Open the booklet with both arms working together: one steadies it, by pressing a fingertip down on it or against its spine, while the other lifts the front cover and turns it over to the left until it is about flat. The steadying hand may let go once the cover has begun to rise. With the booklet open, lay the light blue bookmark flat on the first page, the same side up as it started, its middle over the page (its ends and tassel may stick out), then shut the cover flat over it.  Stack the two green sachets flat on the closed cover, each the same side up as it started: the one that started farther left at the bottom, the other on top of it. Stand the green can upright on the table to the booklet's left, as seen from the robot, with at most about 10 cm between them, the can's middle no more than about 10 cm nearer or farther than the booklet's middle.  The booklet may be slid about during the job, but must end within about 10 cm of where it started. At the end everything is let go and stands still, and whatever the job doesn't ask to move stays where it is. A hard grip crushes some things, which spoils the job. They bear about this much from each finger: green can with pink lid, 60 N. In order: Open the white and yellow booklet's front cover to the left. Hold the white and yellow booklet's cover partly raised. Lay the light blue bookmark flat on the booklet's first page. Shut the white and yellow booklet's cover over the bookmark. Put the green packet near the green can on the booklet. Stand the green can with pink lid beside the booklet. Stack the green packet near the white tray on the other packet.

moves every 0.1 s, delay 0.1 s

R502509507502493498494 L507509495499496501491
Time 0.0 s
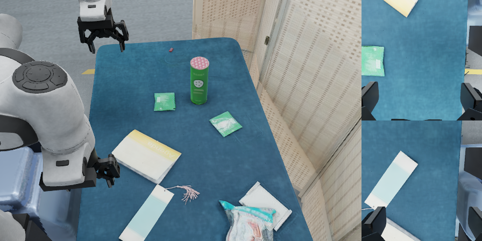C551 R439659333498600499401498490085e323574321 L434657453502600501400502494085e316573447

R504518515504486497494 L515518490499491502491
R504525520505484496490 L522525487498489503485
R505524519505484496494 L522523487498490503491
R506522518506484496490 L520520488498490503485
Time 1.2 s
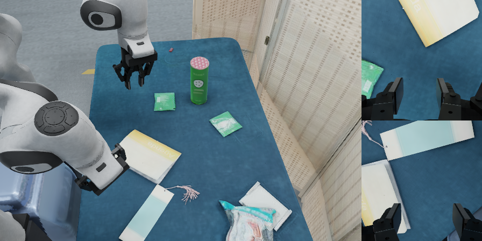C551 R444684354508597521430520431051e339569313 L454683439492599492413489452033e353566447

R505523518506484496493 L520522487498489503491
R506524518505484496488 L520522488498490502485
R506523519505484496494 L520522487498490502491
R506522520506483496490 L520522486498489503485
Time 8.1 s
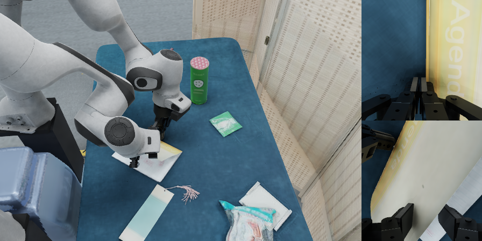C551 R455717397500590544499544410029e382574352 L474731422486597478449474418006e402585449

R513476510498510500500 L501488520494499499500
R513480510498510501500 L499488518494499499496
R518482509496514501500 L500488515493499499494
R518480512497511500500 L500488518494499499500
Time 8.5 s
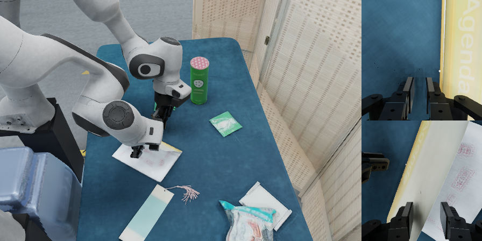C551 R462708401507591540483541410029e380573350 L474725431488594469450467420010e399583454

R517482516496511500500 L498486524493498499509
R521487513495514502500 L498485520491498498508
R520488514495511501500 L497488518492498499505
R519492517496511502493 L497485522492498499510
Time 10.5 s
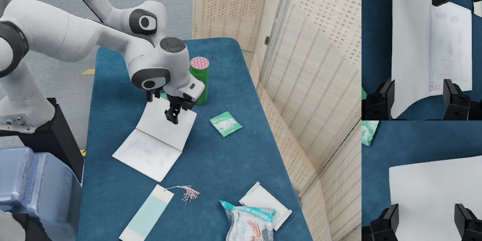C551 R492712430506599508447510416058e391597380 L467707445497578438457443430050e386576463

R500469500 L500502501
R499472499 L501505504
R495485488499506502500 L504505503
R493497478499511501500 L506506502501500499500
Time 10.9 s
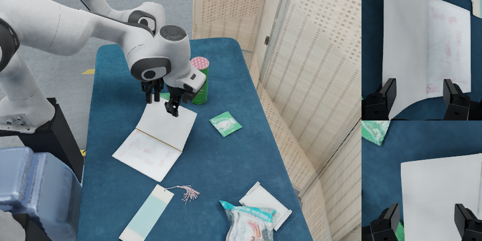C551 R492702430505599509446510417058e389593377 L467708446497578438457443430050e386576462

R490496470499515501508 L509508502503500498500
R488495467500517501508 L510510502505500498500
R491500477500510501505 L507507501504500498500
R493503479500510500500 L508506501503500498500
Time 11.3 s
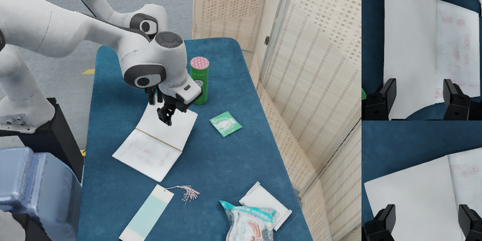C551 R488702417505600506429508430066e386587373 L471710446500581442455448428050e388577463

R491501475500515500500 L509508502503500498500
R492500477500511500500 L508507501503500499500
R491500477500510500507 L508508499503500499500
R491501475500515501507 L509508501504500498500
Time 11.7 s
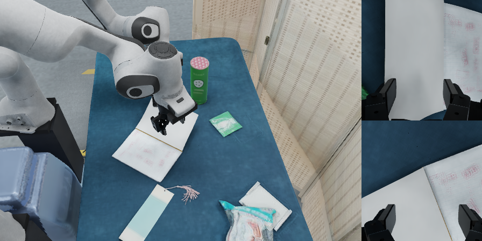C551 R485702409505600506418508443066e384584369 L473712446501583444454451426050e390578462

R492502477499511501507 L507507501503500498500
R492501477500510501506 L507509500503500498500
R491501475500515501500 L509508501504500498500
R492503477500511501500 L507507501503499498500
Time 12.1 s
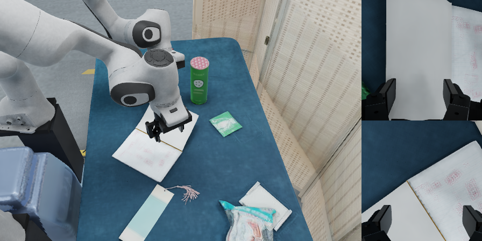C551 R481703398504600504408505461076e382581366 L477715446504585448453456424050e391579462

R492502477500510500500 L506508499503500499500
R491502476500514500500 L507509501503500498500
R492504477499511500500 L506508500
R492503477500510500500 L506509499502500499500
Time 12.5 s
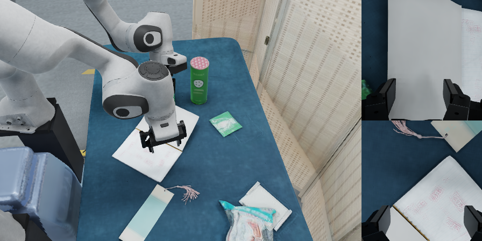C551 R478705387504600503403505476076e381578362 L479718446506587451452460422050e393580462

R492503476500514501500 L507508501503499499500
R492504477500511501500 L506507501
R492504477500511501500 L505508499503500499500
R491504476500514501500 L506509501503500498500
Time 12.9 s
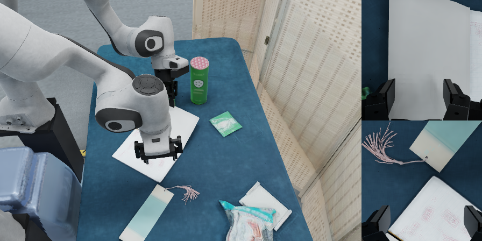C551 R475706379503600502400504493076e380576358 L481720445507588454452462421050e396582462

R491506477500511501500 L506508501
R492505477501511500500 L504508500
R492506476500514500500 L504507500501500499500
R493506478499510500500 L504506501
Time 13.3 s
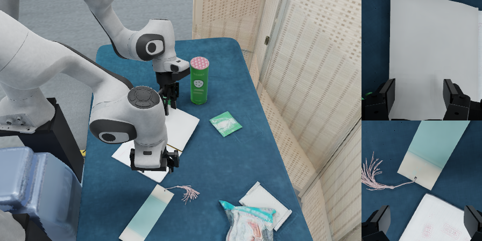C551 R472709368502600501401502513076e380575355 L483722446508589456451465420050e397583462

R492506478500511500500 L504508500
R492506476501515501500 L504507499501500499500
R492507477500511501500 L503506500
R494506481500509500500 L503506499502500499500
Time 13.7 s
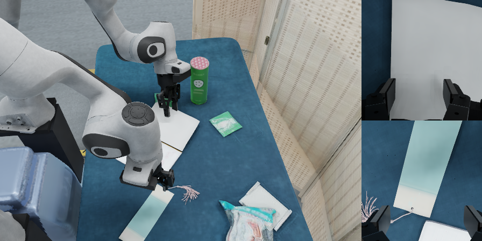C551 R468712357501600500404501529076e380574353 L484725446509590457451466420050e399584462

R494505485500510500500 L503505500
R493507478500511501500 L503506500
R496504485500507500500 L502506501
R498502492501505500500 L502505501
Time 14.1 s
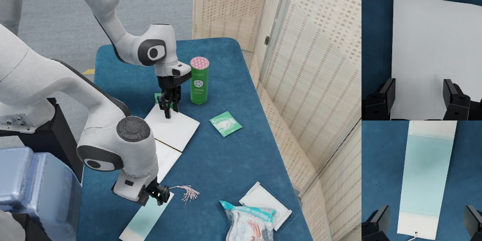C551 R466714351500600500409500541076e380574352 L484726445509590458451467419050e400585462

R497503493500505500500 L502504501501500499500
R496503490500505500500 L502504501
R498502491500505500500 L501503500
R498502494501504500500 L501503500
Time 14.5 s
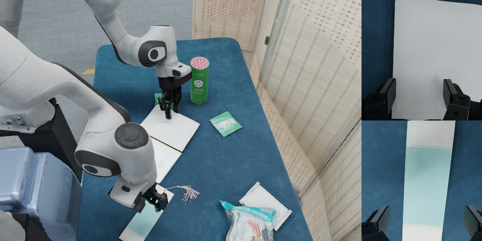C551 R465715347500600499412500547076e381573352 L485727445510590458450468419050e401586462

R498502494501503500500 L501503500501500499500
R498502494500503500500 L502504500
R498502494500504500500 L501504500
R499501497 L501503500
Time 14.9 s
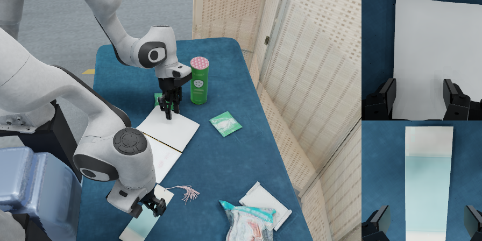C551 R464716345499600500414500551076e381573351 L485728445510590459450469419050e401586462

hold
hold
hold
hold
hold
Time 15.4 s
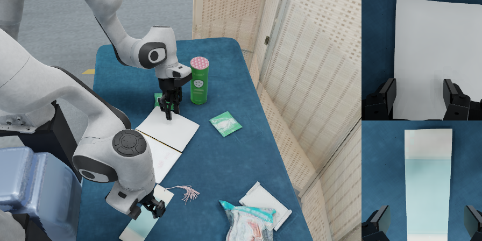C551 R464716344500600500415500552076e381574351 L485728445511591459450469419050e402586462

hold
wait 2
R501513502
R501525504
R502535503
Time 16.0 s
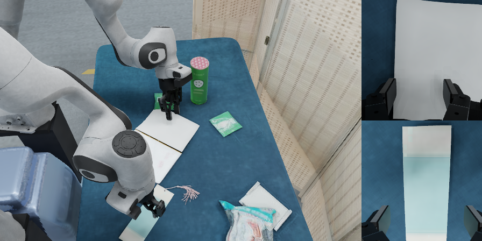C551 R464720345500600500415500552076e384576354 L485729445511591459450469419050e402587462

R504535505
R505526505
R503520502
R502512501
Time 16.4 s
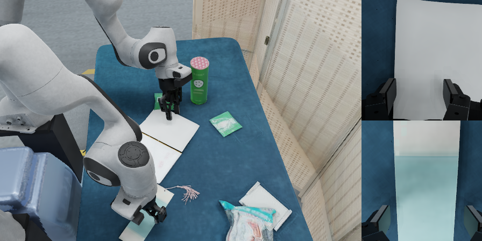C551 R464731346500600499415500552076e392582361 L485729445511591459450469419050e402587462

R501510501
R502505499
R502502500
hold
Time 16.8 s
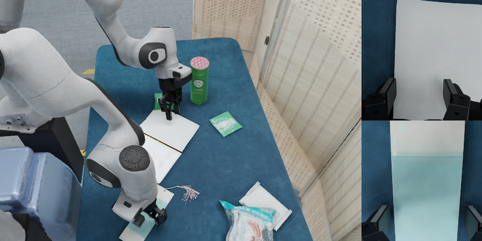C551 R465734347500600500415500552076e394584363 L485729445511591459450469419050e402587462

hold
hold
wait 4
R500500500500500500489
R500500500500500500489
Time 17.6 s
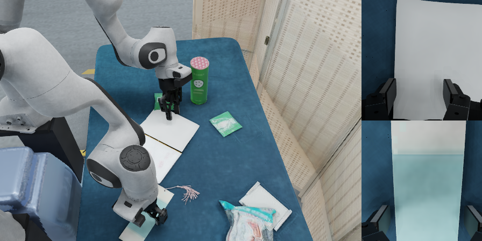C551 R465734347500600500415500552073e394584363 L485729445511591459450469419050e402587462

R500500500500500500492
hold
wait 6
R499501500500500501492
R499501500500500501492
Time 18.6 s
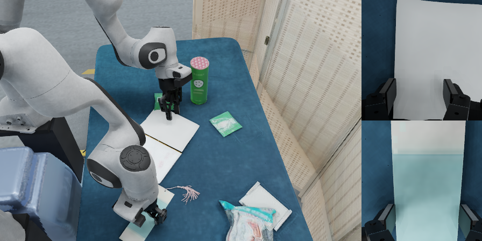C551 R465734347500600500415500552063e394584362 L485729445511591459450469419050e402587462

R499501500500500500494
R499502500499500500495
R499502500500500500495
R499502500500500500495
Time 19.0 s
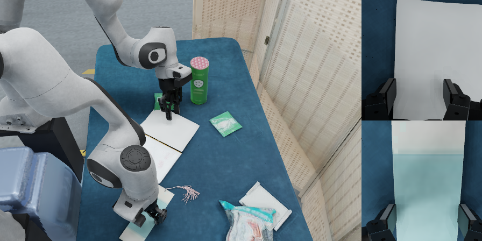C551 R465734347500600500415500552063e394584362 L485729445511591459450469419050e402587462

R499502500
R499502500
R499502500
R499502500
R499502500500500500487
R499502500
R499502500
R499502500
R499502500
R499502500
R499502500
R499502500
R499502500
R499491500
R499481500
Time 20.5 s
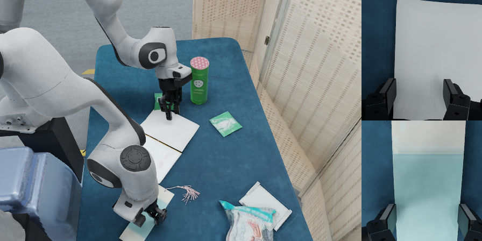C551 R465734347500600500415500552063e393583361 L485729445511591459450469419050e402587462

R499471500
R498469500
R498483498
R498494500
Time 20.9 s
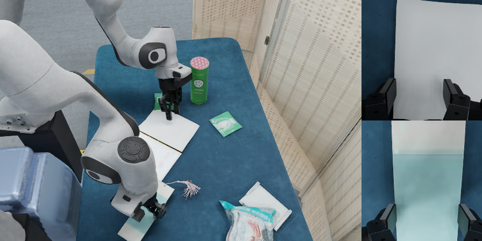C551 R465723347500600501415500552063e388578357 L485729445511591459450469419050e402587462

hold
hold
hold
hold
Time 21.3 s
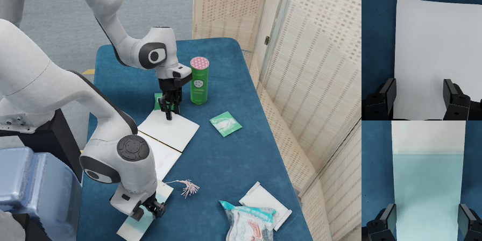C551 R465724347500600500415500552063e387578356 L485729445511591459450469419050e402587462

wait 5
R499500509500492500490
R498499519500484500490
R498499526500482500490
R498500524499482500490
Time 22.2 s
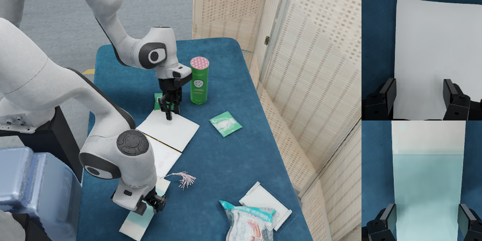C551 R464723353500600500407500535063e386577356 L485729445511591459450469419050e402587462

R499500522499482500490
R499500523500482500490
R499499524500482500490
R498499523500482500490
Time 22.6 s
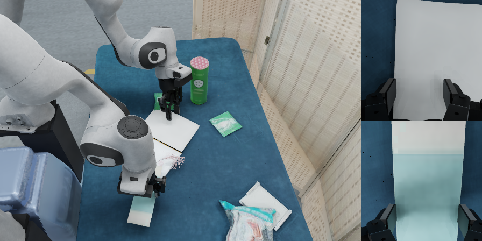C551 R463723363500600500400500509063e385577357 L485729445511591459450469419050e402587462

R498499523500482500490
R498500524500482500490
R499500523500482500490
R499500522500483500490
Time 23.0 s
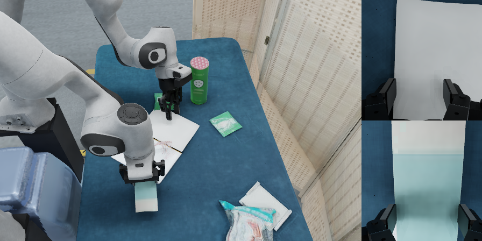C551 R462723372500600500401500485063e384577358 L485729445511591459450469419050e402587462

R499500522500483500490
R499501523499482501490
R499501524499482501490
R500501523499482500490
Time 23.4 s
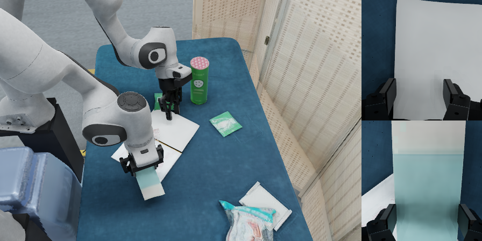C551 R461722383500600500410500456063e384578359 L485729445511591459450469419050e402587462

R499501522500482500490
R499501522500482500490
R499501523500482500490
R499501523499482500490
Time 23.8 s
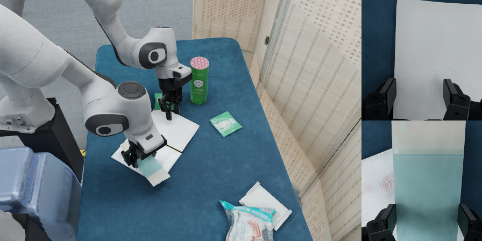C551 R460722392500600500425500434063e384579361 L485729445511591459450469419050e402587462

R499501523499482501490
R500502522499482501490
R501509517500487500490
R500516512500491500490
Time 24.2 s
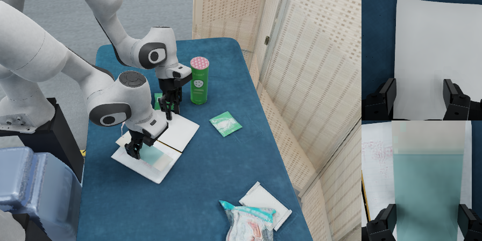C551 R460723401500600500444500417063e385581364 L485729445511591459450469419050e402587462

R500522505500495500490
R502522503
R502515501
R501509501
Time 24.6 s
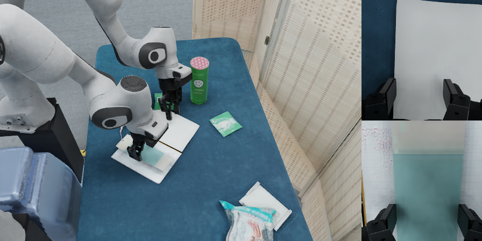C551 R460730402500600499447500415063e388584368 L485729445511591459450469419050e402587462

R501503501500500500514
R501502501500500500505
R501503500500500500513
R501503500500500500512
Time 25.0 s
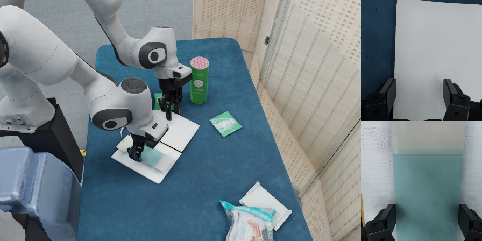C551 R460731402500600500447500415066e389585368 L485729445511591459450469419050e402587462

R501502500500500500508
hold
hold
hold
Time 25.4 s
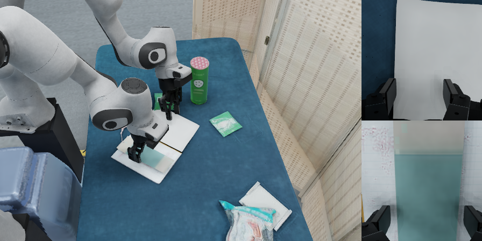C551 R460731402500600500447500415076e389585368 L485729445511591459450469419050e402587462

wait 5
R500494500
R500488500
R499474500
R498464499
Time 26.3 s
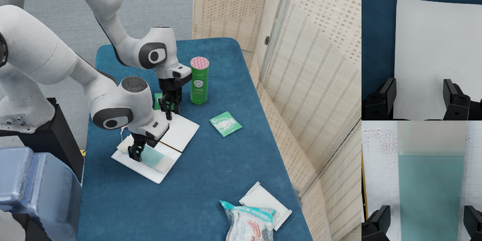C551 R461727403500600500447500415076e388583366 L485729445511591459450469419050e402587462

R497474498
R498491497
R499505497
R500503500
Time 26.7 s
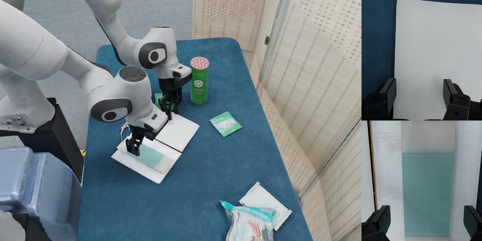C551 R460721402500600499447500415076e385579362 L485729445511591459450469419050e402587462

R500499502
R499499500
hold
hold
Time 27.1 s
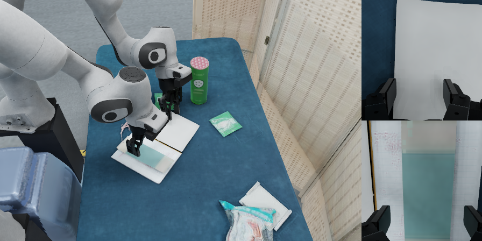C551 R460721402500600500447500415076e385579362 L485729445511591459450469419050e401586462

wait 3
R503494489501499499500 L498490498
R505489478502497498500 L497481497501501500500
R507484467503495497490 L494470493503501500500
R506484466503495497490 L492467490505501499500
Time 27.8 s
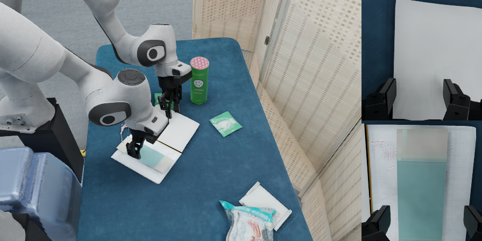C551 R462717395502600502450503413073e384577357 L485722444511591460449471419050e398583460

R505489475502496498493 L492475491504500499500
R505492477502496498494 L491477489505500500494
R506493475502495498494 L490476487507500500494
R506492472502496497500 L491472483507500500500
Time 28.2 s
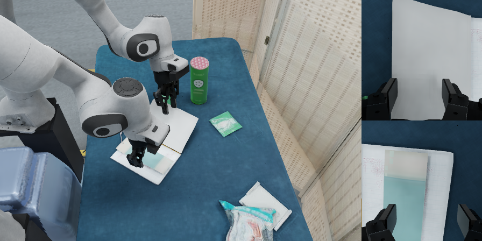C551 R464713384505600506456507411060e383573348 L482712439512594467448477418044e388576454

R506492471502496497489 L488474480508501501486
R506495472503495497489 L486480481510501502486
R506497472503495498492 L487481480510500502489
R507498471503495497490 L486483475511500502489
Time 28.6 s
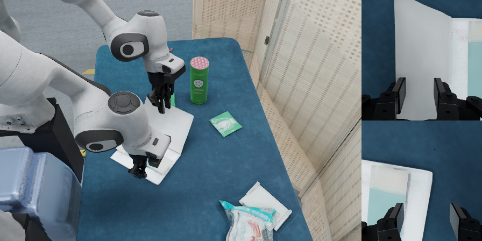C551 R466711372508599510462512408049e382571341 L477702430511597478447487416030e379572449

R507498473503495497490 L485489476512500503490
R506501473502496497493 L486492475512500503492
R507500470503495497490 L486494475512500501500
R507499469503494497490 L486497478513500501500
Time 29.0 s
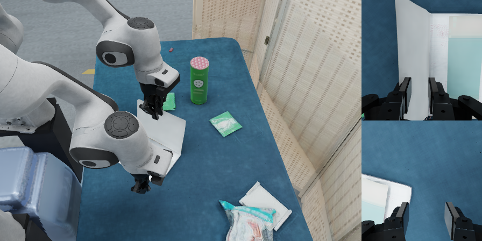C551 R469710361511599513469516406036e382570336 L471698419508600494446499416020e373570445

R506499473503496498493 L489499483511499500500
R506500473503496497489 L491503483510499499500
R507500473503494497489 L491507485510499498500
R506500472502495497492 L491508484509499498500
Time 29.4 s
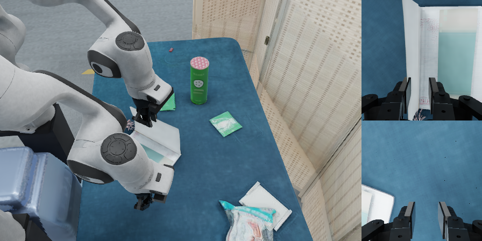C551 R471710349514597519476522405017e382570333 L467700412509599509447513416021e373570442

R506500473502496498490 L490512480507499498515
R507499476503496498490 L489515482508499498515
R508500472503496498493 L487519478508499498511
R508500473502496498493 L489522479507499496516
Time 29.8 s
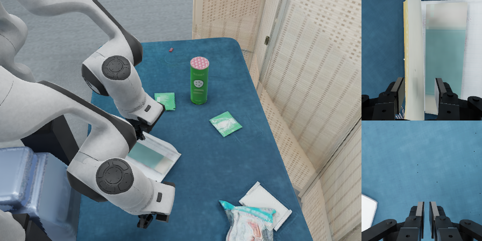C551 R473710337515596523482525405007e383570331 L461706402511597519448522418036e376571439

R506501480502496498493 L493524485507500495513
R505502482502496498495 L493527488506500496510
R504501488 L494529486505500497509
R503500496 L497529489505499497507
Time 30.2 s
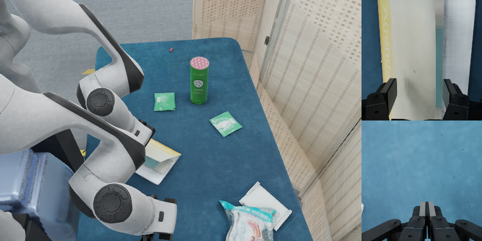C551 R474710329516595526487529405001e384570330 L457716396516595527449531420052e384575434

R502501503 L498528494503499497505
L499525495
R501501498 L500515495
L498510494
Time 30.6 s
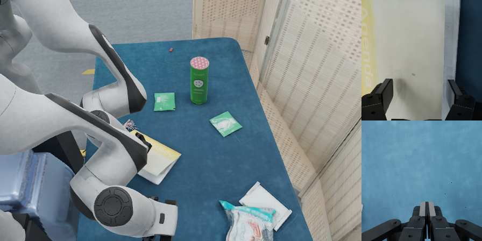C551 R475710330516595526487528405001e385570330 L455727393518594529450534420056e390580430

L495505489
L494501488
L496493491
L497487494
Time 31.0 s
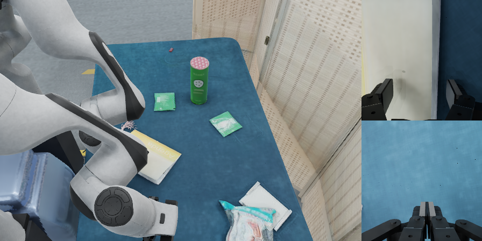C551 R475710330516595526487528405001e385570330 L452728388518594529450534420056e391581428

L499488498
L499490501
L499493502
L501490502
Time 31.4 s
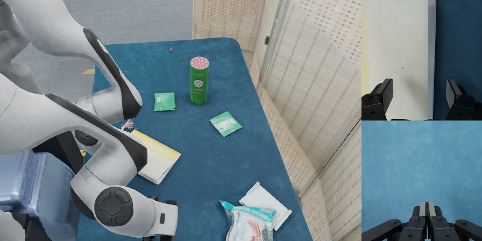C551 R475710330516595526487528405001e385570330 L452724387518594529450534420056e388579429

L501489501
L499491501
L499492501
L500491502
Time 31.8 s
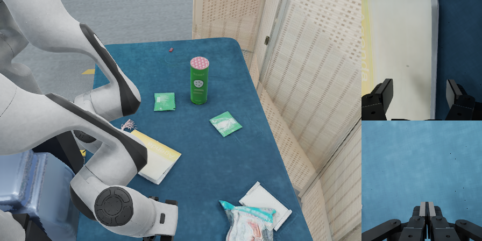C551 R475710330516595526487528405001e385570330 L452720387518594529450534420056e386578430

L500494502
L500497502
hold
hold
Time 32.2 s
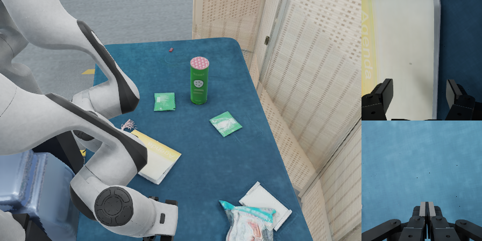C551 R475710330516595526487528405001e385570330 L452719388518594529450534420056e385577431

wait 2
R501501508499500499499 L502500514500507502500
R502502517498500498499 L503500527500515503500
R502504524497500497499 L504501538498518503492
R501505523498499497499 L503501537498518503492
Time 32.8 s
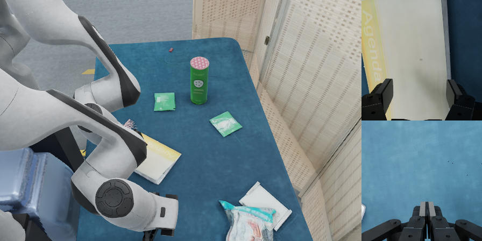C551 R476711336518595524488526404001e385571332 L453719397520595526436532430053e383575434

R501504520498499497499 L503501534498518504491
R502502520498499497499 L504501533499518504500
R503502522498500497499 L504501535498518503494
R502503523498500497499 L504501535498518503500
